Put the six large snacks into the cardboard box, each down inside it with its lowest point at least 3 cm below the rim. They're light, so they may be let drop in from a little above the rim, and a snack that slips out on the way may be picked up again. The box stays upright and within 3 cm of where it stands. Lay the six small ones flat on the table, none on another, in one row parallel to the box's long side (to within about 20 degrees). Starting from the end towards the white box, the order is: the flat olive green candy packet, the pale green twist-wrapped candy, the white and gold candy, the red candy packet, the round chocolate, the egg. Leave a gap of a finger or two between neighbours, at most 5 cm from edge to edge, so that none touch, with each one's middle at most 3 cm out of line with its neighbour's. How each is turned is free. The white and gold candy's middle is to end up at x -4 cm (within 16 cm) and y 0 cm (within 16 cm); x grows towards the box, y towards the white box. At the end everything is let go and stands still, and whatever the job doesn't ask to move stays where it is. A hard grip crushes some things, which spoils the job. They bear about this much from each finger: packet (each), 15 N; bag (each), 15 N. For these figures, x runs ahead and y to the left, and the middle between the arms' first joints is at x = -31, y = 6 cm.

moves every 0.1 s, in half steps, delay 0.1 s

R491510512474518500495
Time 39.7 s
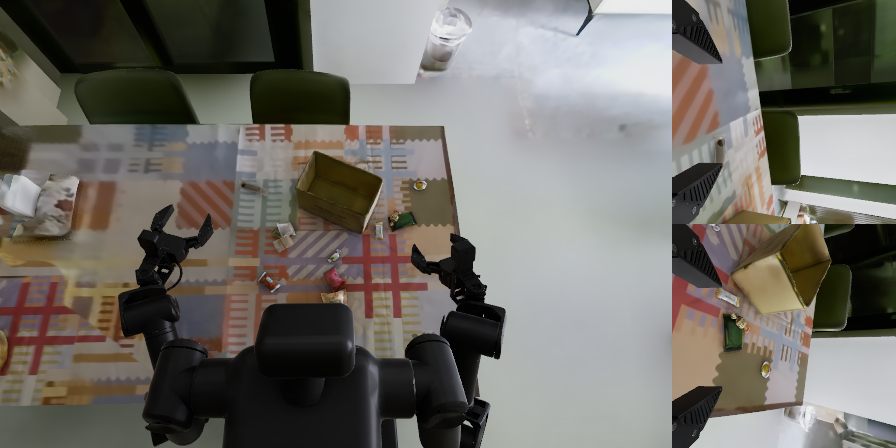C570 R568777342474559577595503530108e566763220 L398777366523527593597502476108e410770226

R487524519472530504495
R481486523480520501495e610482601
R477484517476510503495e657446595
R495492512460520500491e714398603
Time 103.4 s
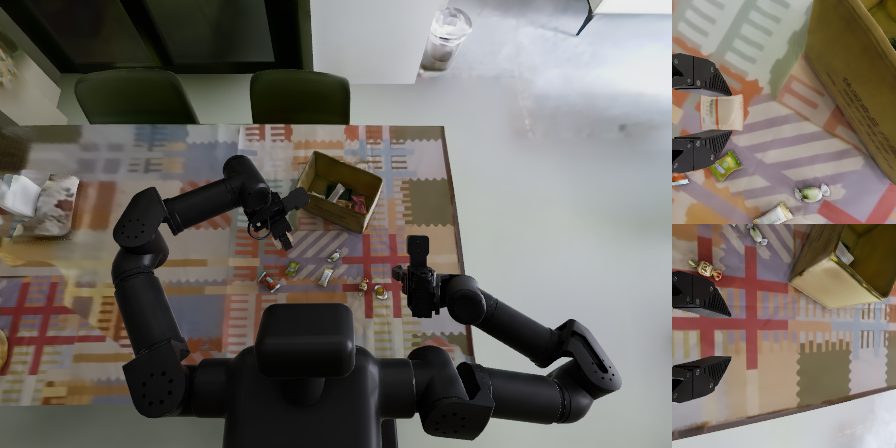C570 R553781319505590542600495500048e619714246 L461796348501600500553500415041e401703314

L541396552516494493500
L554398563519494491500
L566408574519494489500e540434508
L572416578519492489500e552436509
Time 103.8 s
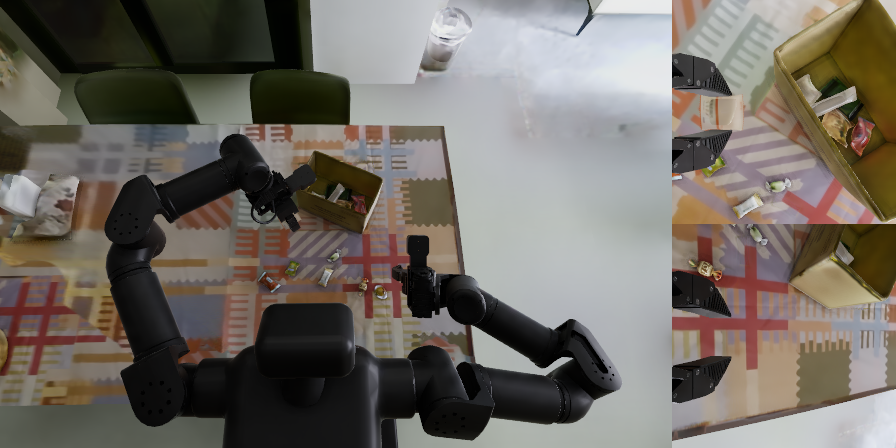C570 R553781319505590542600495500048e619714246 L472777359507599511557506418041e406692315

L573440588518492493500
L579460593519492491500
L581484587517492491500
L577498583515492491500
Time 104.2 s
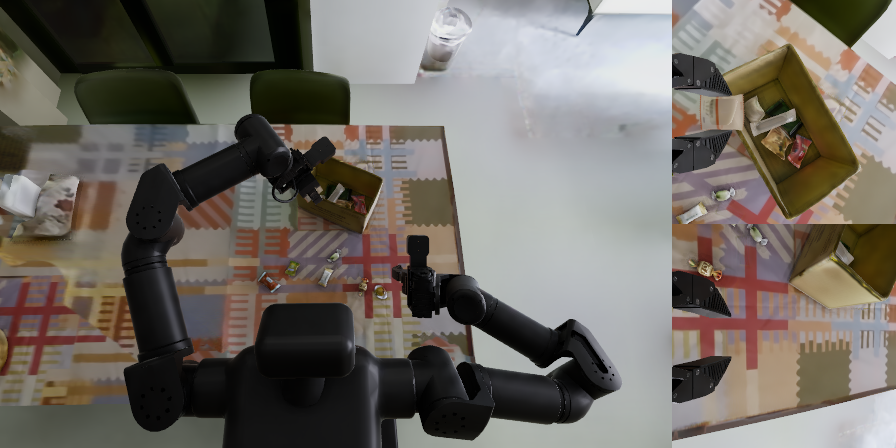C570 R553781319505590542600495500048e619714246 L488768378512596525562513422041e419686317

L559506559510496493500
L536506540506496494500
L513504519
L506504504
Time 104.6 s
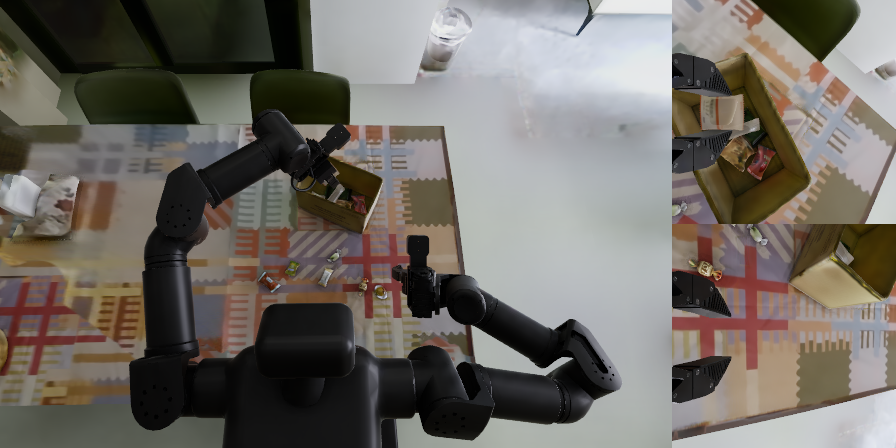C570 R553781319505590542600495500048e619714246 L496768387515594531564515425041e428688318

hold
hold
hold
hold
L500500500500500500522
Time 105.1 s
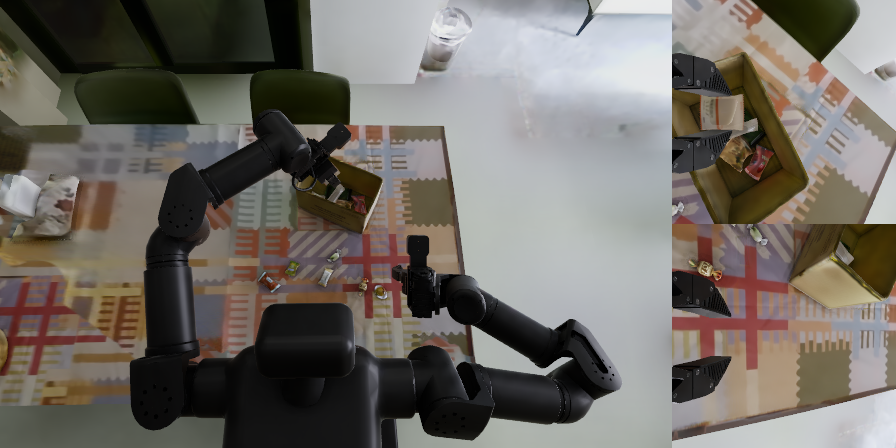C570 R553781319505590542600495500048e619714246 L496769387515594531564515425041e428688318

L500498500500500500522
L503498478498500502516
L504498458494498504505
L506496424490496505500
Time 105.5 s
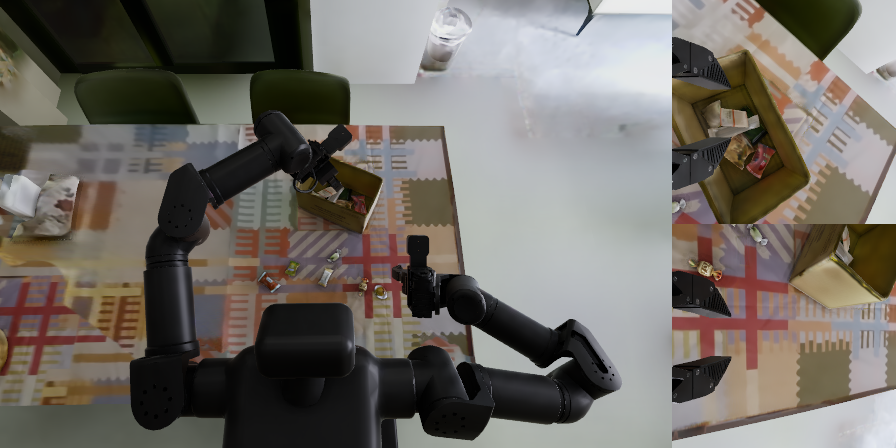C570 R553781319505590542600495500048e619714246 L497769383513595529565514425060e427688318

L508496402486494505500
L511508384484496505495
L509518380484496507495
L507548386481496509491
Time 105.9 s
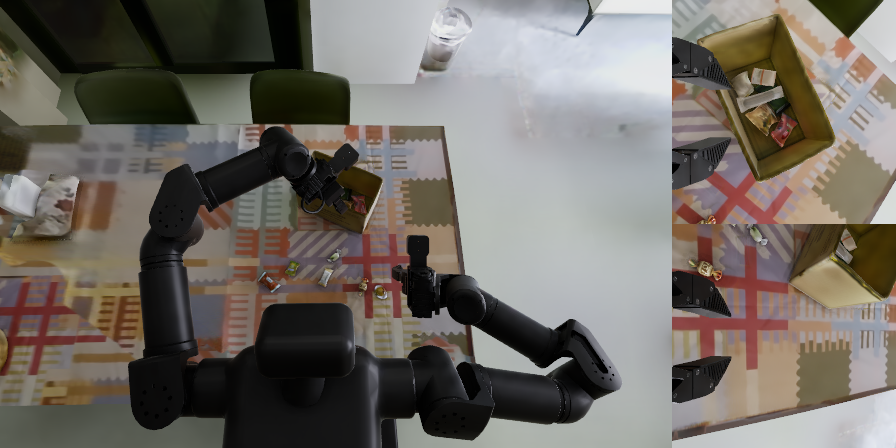C570 R553781319505590542600495500048e619714246 L500770360509598518568508427057e424690318

L504568396483496509491
L501594414481494509491e500562504
L500608426481494509491e510580505
L503614444482494507491
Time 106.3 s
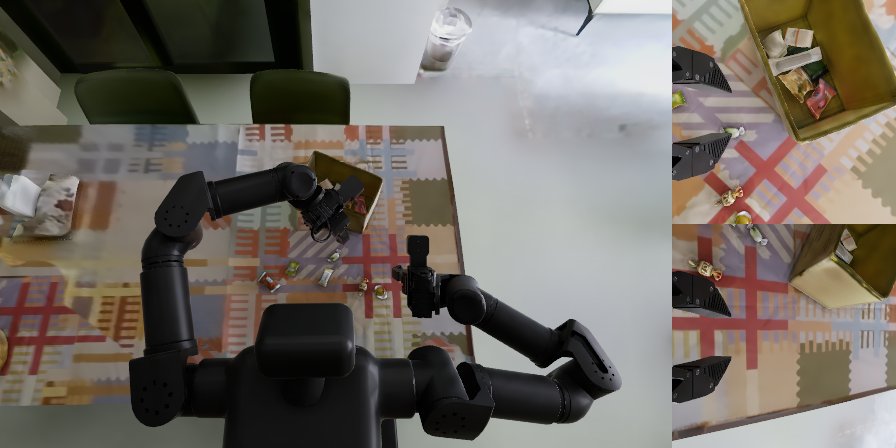C570 R553781319505590542600495500048e619714246 L500787343502600507571504430047e424697319

L505610456484496505491
L499590478492496504493
L499572488
L500536494e500538494
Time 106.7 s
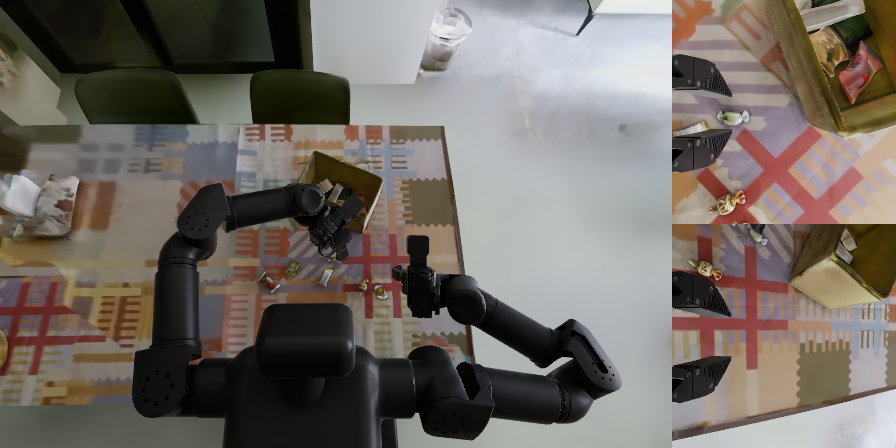C570 R553781319505590542600495500048e619714246 L501805338499600501572501431038e428709318

L500512494e496524496
hold
hold
hold
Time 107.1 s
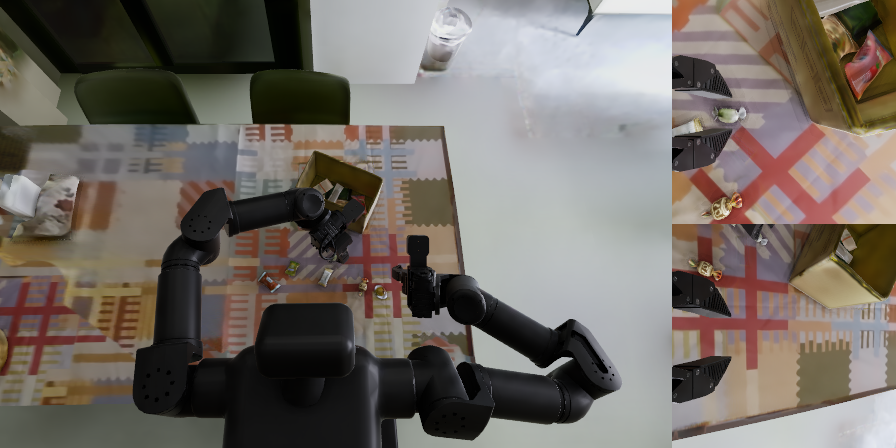C570 R553781319505590542600495500048e619714246 L501806337499600500572500431038e428713318

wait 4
L498518502
L498536502
L498538496498500500495
L500530494498500500495
L500516496500500500491e498520496
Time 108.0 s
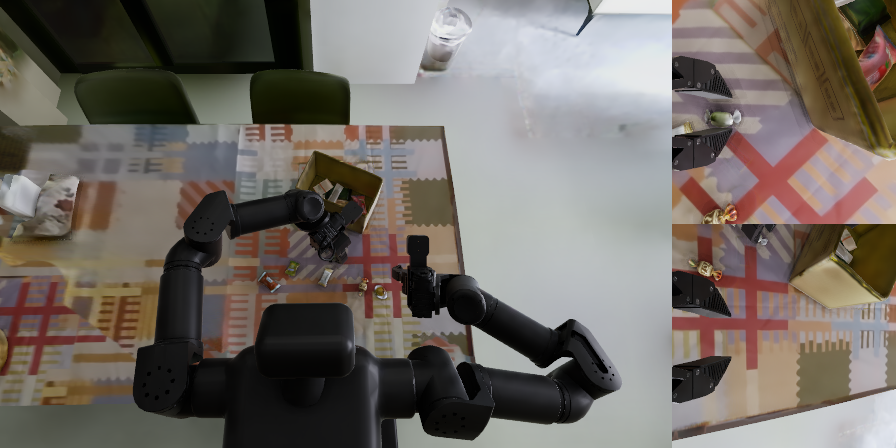C570 R553781319505590542600495500048e619714246 L500813338499600500572501431035e428716317

L502506496500500500491e498514496
L504500496498500498491
L502500500500500498491
L502500500500500500491
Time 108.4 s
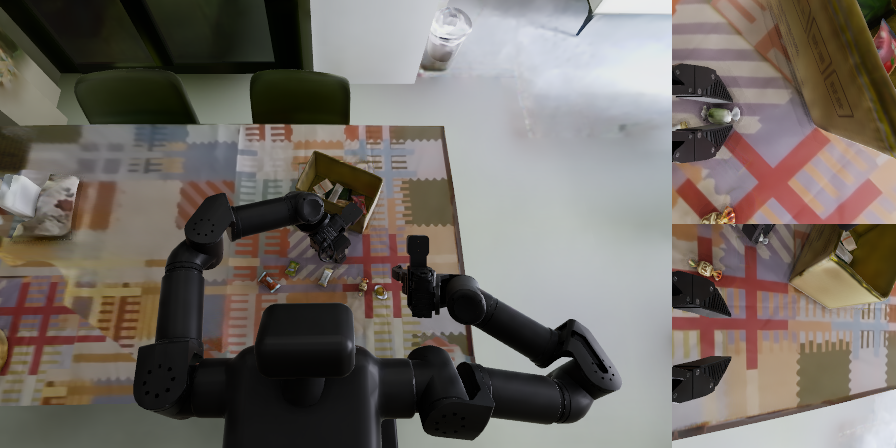C570 R553781319505590542600495500048e619714246 L500814337500600500572501431025e428718317

L502500498500500500491
L500500500500500500491
L500500500500500500491
L500500500500500500491
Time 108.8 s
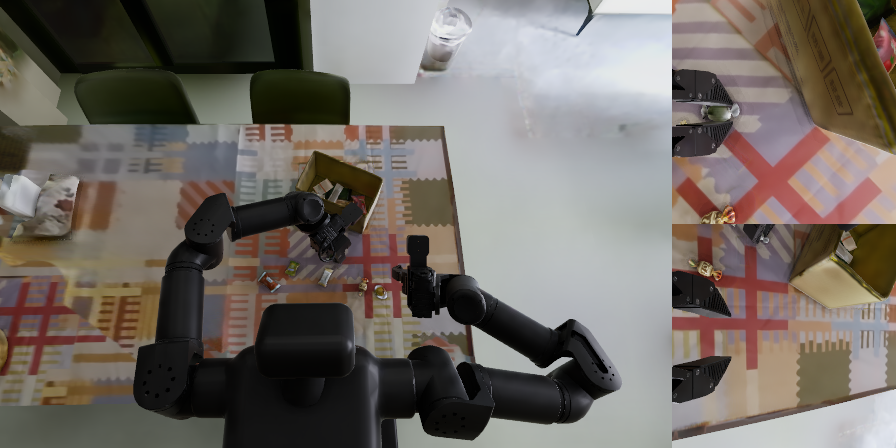C570 R553781319505590542600495500048e619714246 L501813337500600500572500431019e428718317

L500500500500500500495
L496474498500500500495
L492450496500500500495
L465446480502478498506
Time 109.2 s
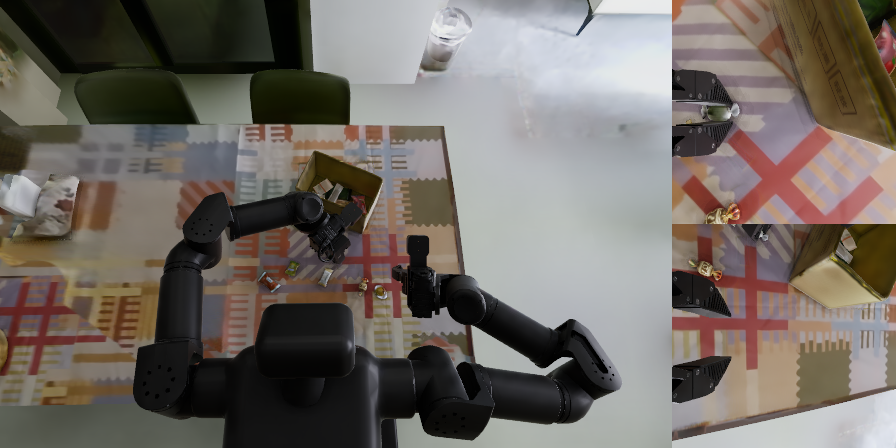C570 R553781319505590542600495500048e619714246 L499809336499600499572500431019e423717316

L440456458502454498500
L421484437498442500500
L426500428498440498500
L447530443498460498500
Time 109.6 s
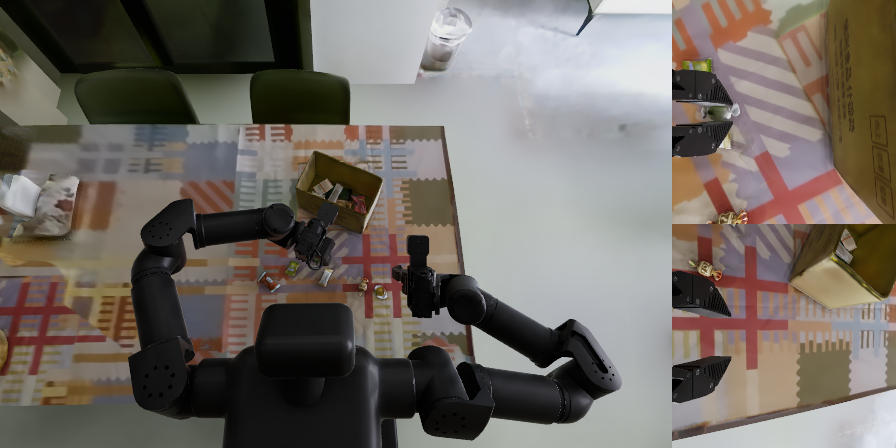C570 R553781319505590542600495500048e619714246 L485804328499600501594501466019e405719312

L470550460498484498500
L489544479
L494532492
L502514500e508492506
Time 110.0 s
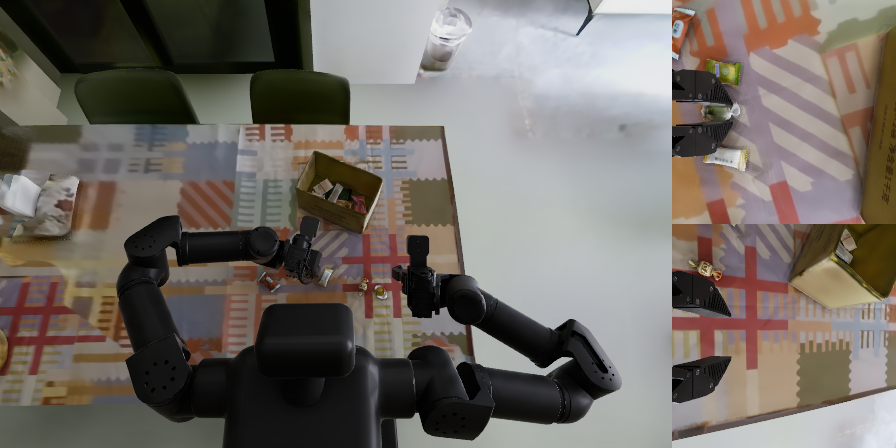C570 R553781319505590542600495500048e619714246 L481812323500600500596500473019e397723308

L502504498e506488506
hold
hold
hold
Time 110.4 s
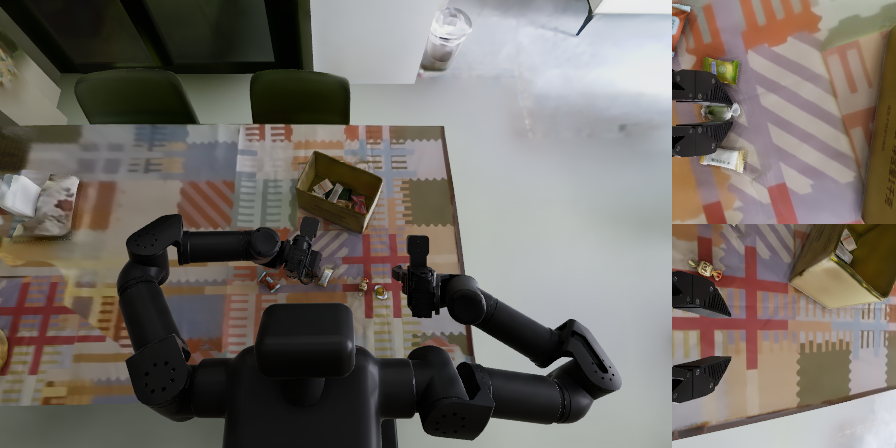C570 R553781319505590542600495500048e619714246 L481813323500600500596500473019e397722308

L502498500500500500514
L500498500500500500513
L500474500500500500510
L500452500
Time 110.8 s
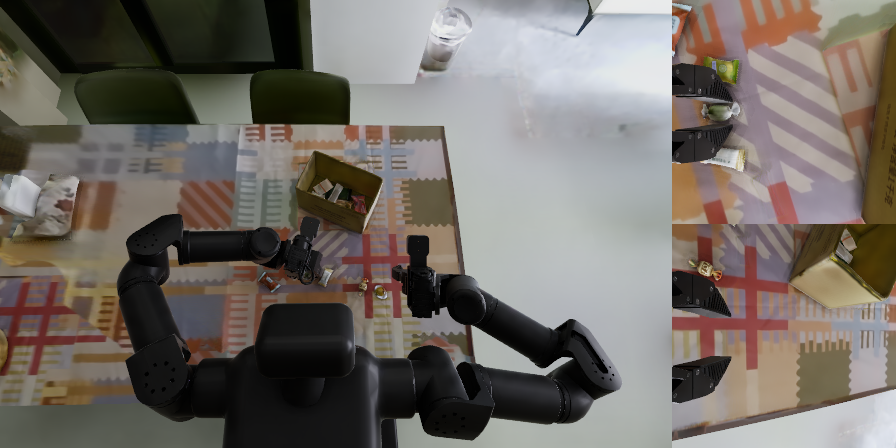C570 R553781319505590542600495500048e619714246 L481812322500600499596500472030e396721308

L484442501502486500500e474464499
L468444498502472500500e457464487
L451468489500452500507
L445488485500438500507
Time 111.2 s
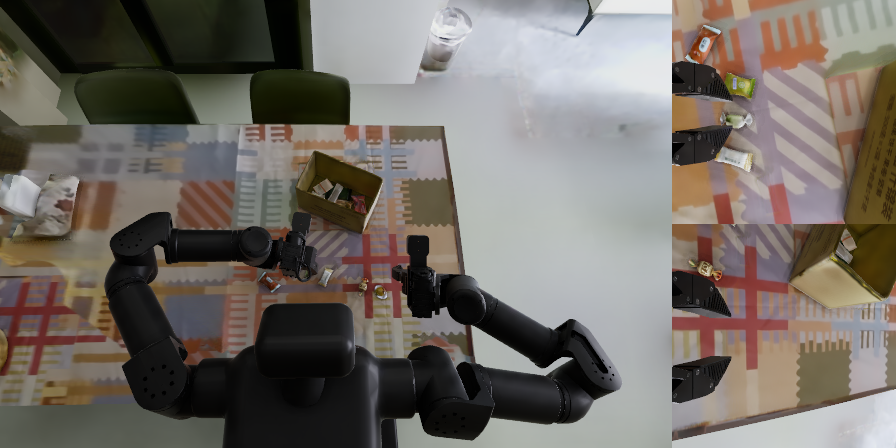C570 R553781319505590542600495500048e619714246 L475801323500600501600500493032e390718305

L443500477498434500509
L447500477498434498506
L445500477500432498507e468506470
L445500477500432500505e475500479
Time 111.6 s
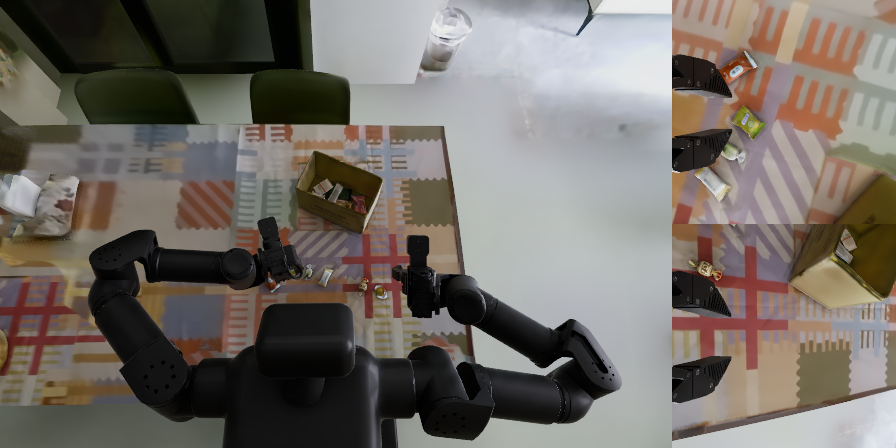C570 R553781319505590542600495500048e619714246 L463802319500600500590500543041e381721298

L445504479498436500507
L445508481498434500505
L453522481498456500505
L467534482498480500500e485500485
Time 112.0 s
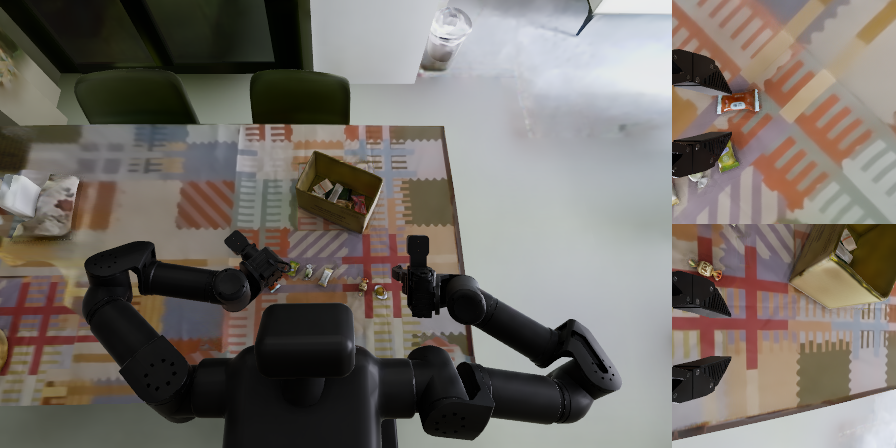C570 R553781319505590542600495500048e619714246 L453803316500600500565500576047e378722294

L478526491500492500500e492492496
L490508497
hold
hold
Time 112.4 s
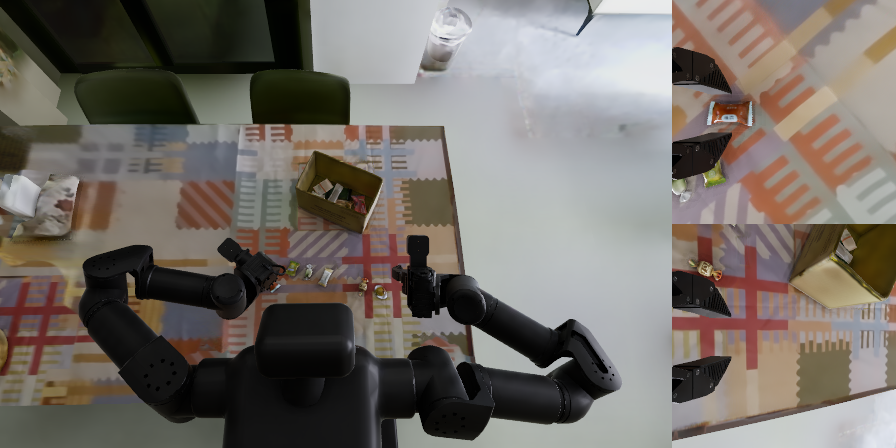C570 R553781319505590542600495500048e619714246 L450806315500600500563500578048e377723293

hold
L500518502
L502536502
L500540496498500500495
L500532496498500500495
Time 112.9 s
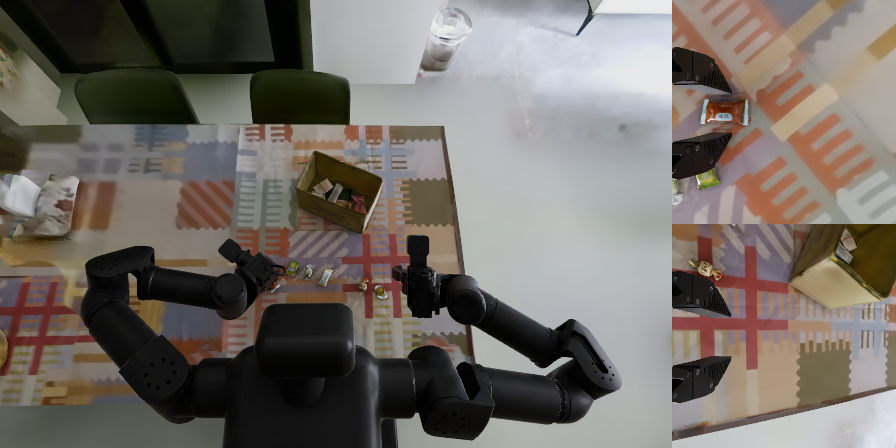C570 R553781319505590542600495500048e619714246 L450811316500600500562500578048e377724293

L500516498500500500491
L502506498500502500491e506496508
L502502498500502500491e504494508
L500500502500500500491
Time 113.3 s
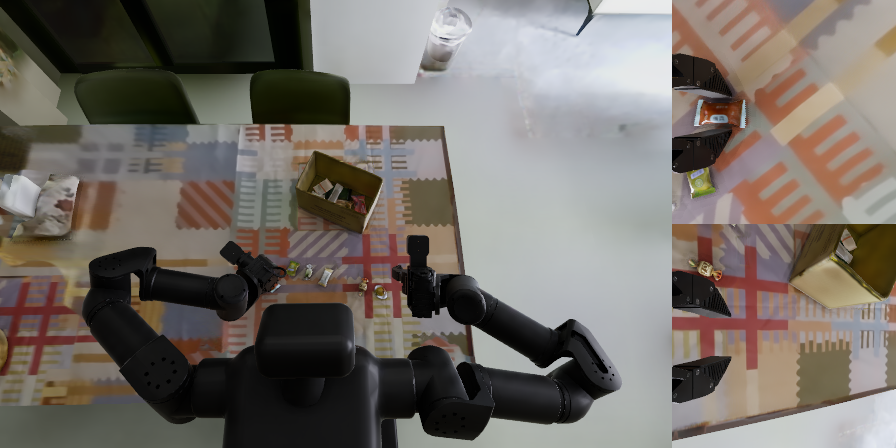C570 R553781319505590542600495500048e619714246 L450814315500600500562500578038e378725293

L500500500500500500491
L502500500500500500491
L500500500500500500491
L500500500500500500491
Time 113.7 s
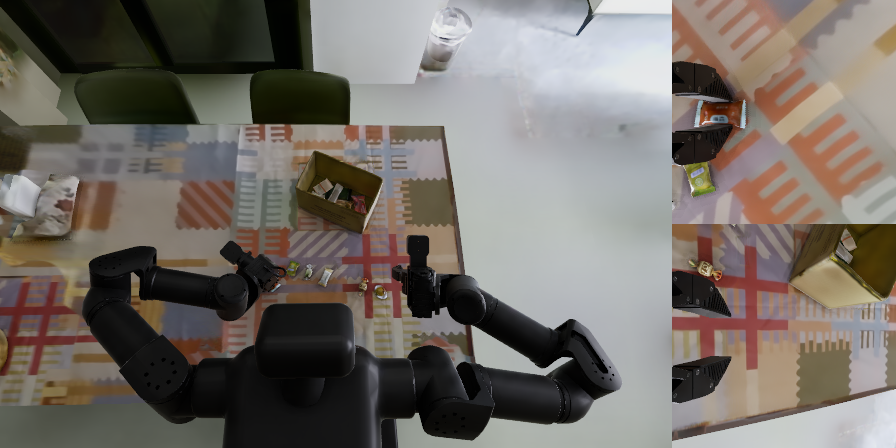C570 R553781319505590542600495500048e619714246 L450813315500600500562500578028e378724293

L500500500500500500491
L500500500500500500491
L500500500500500500495
L504474500500500500495
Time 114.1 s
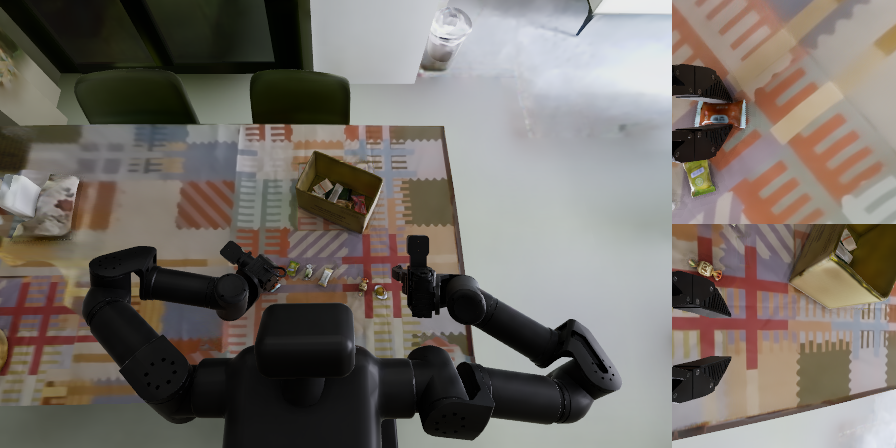C570 R553781319505590542600495500048e619714246 L450813315500600500562500578027e378724294

L508450500500500500495
L548444505502522500506
L584454503502546500500
L604474504502560498500
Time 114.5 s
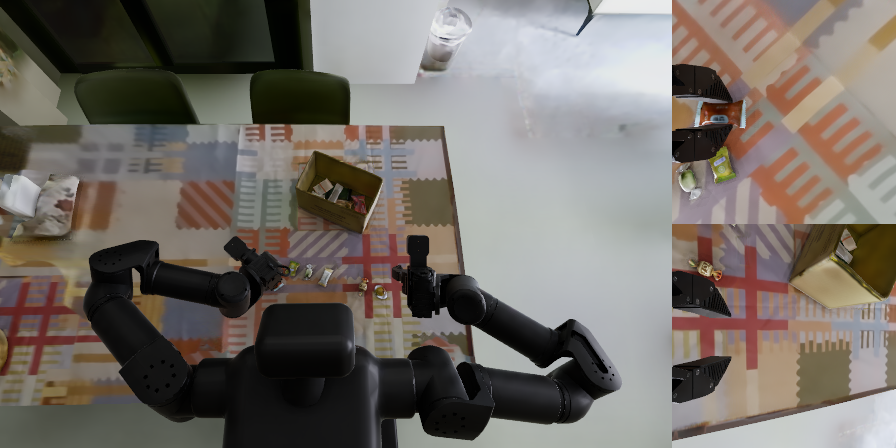C570 R553781319505590542600495500048e619714246 L459804315500600499574500567027e383721299

L604492506500562500500
L606498506500564500500e579472557
L608498508502566500500e585470553
L605498512504564500500
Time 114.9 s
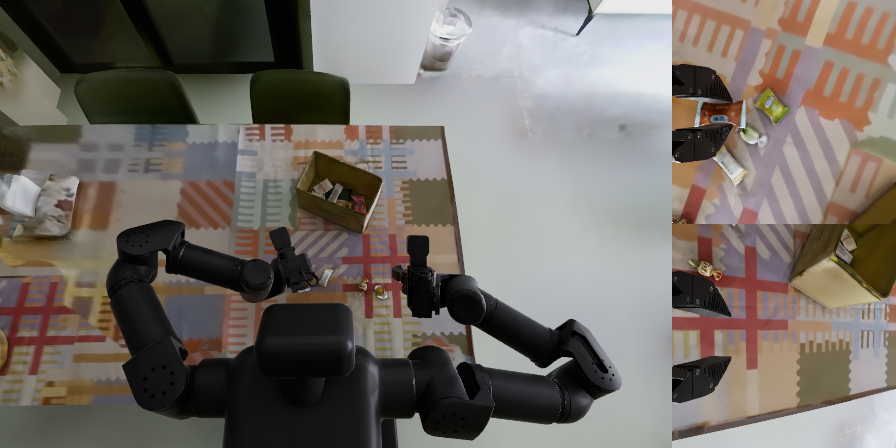C570 R553781319505590542600495500048e619714246 L481803314500600499597500526027e398717310

L608500508502564500500
L608502510502564500500
L608506510502564500500
L574530510502538500500e572520506
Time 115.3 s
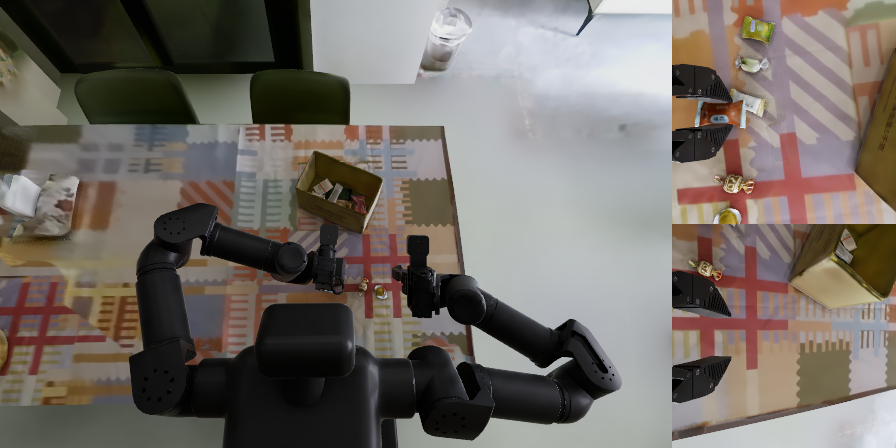C570 R553781319505590542600495500048e619714246 L503805314499600499598500478027e415715316

L539550510502512500500e540544494
L512548499
L506530494
L500514500
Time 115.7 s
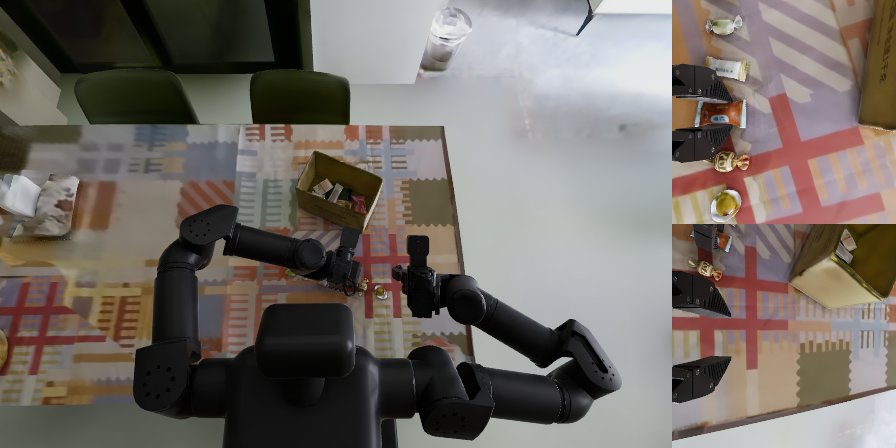C570 R553781319505590542600495500048e619714246 L508812315500600500596501473027e423718316

L500506500
hold
hold
hold
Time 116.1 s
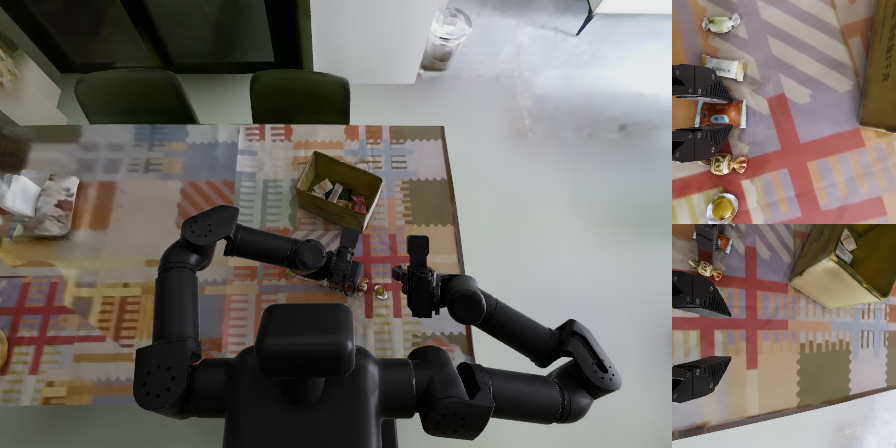C570 R553781319505590542600495500048e619714246 L508813315499600500596501473027e424719316

hold
L500500498500502498514
L500498498500502500513
L498474500500500500510
L496448502
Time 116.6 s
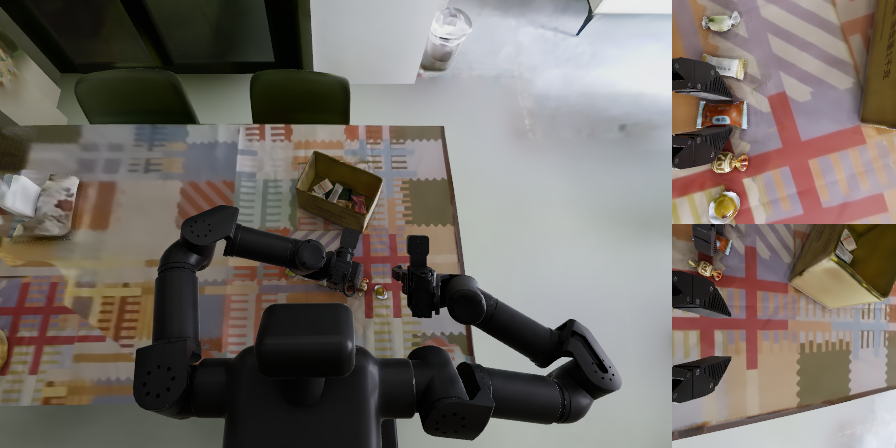C570 R553781319505590542600495500048e619714246 L508812315499600500596501472038e422717316

L474422504504500498500
L448410503506500500500e432460498
L410430503512500501500e405460488
L388452500516500499500
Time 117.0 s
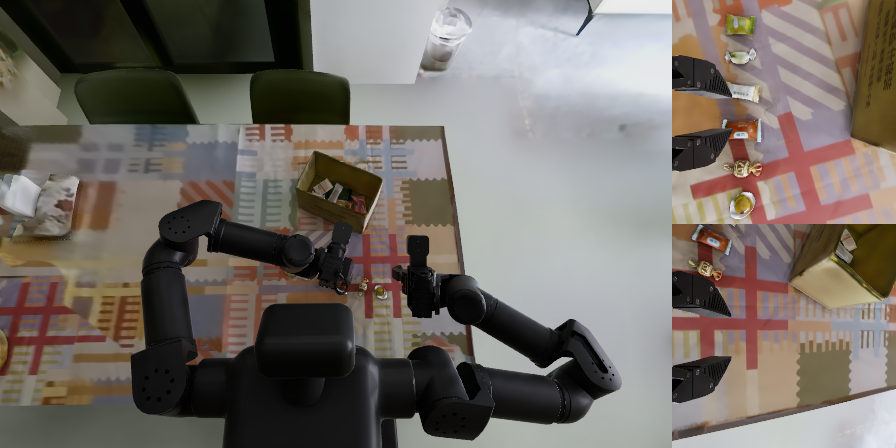C570 R553781319505590542600495500048e619714246 L498796316500600504596502473038e410711315

L370470494518500503500
L370474493518502503500
L368474492516502503506
L368474494516500503506e381460417
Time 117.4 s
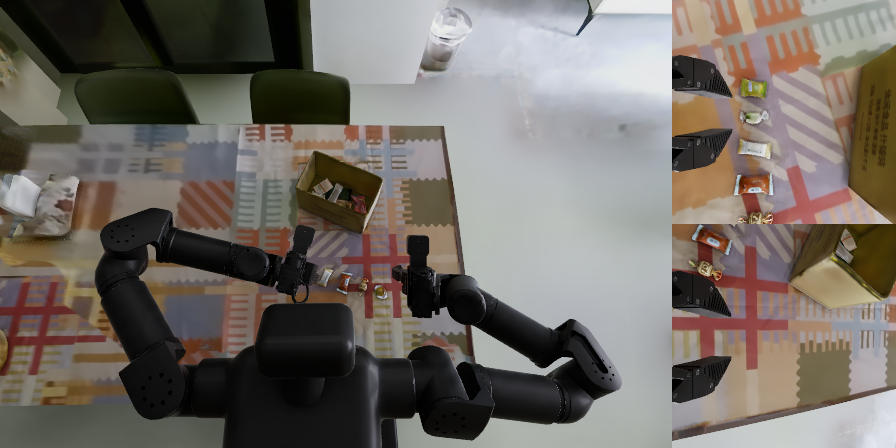C570 R553781319505590542600495500048e619714246 L471791316498598517596507473039e386705304

L370474494518500503506e384466397
L370476494518500503500
L370476493516500503500
L372474493516500501500
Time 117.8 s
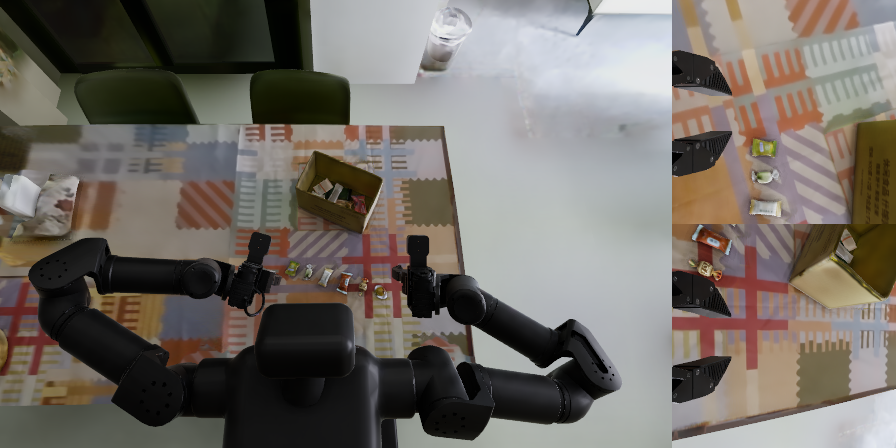C570 R553781319505590542600495500048e619714246 L444786315495595530596513474044e364702279

L378474497518500501500
L384476497516498501500
L416482499512498501505
L442484505510498501505
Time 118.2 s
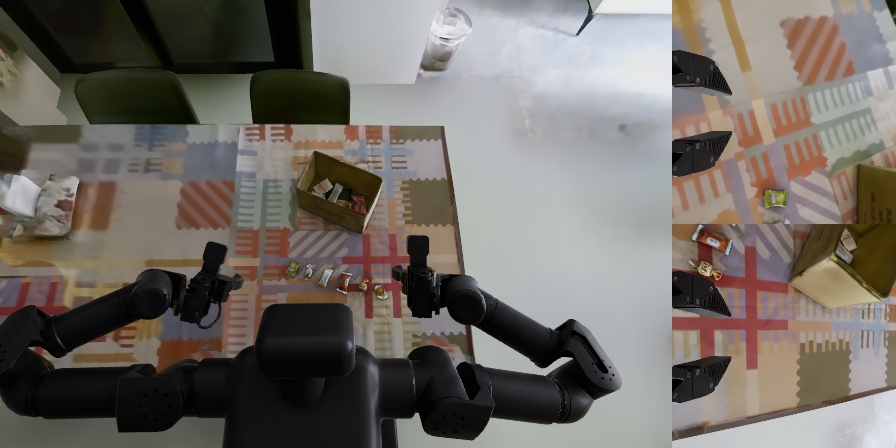C570 R553781319505590542600495500048e619714246 L421782315494592539596516476045e353705248

L474490502
L492494504
hold
hold
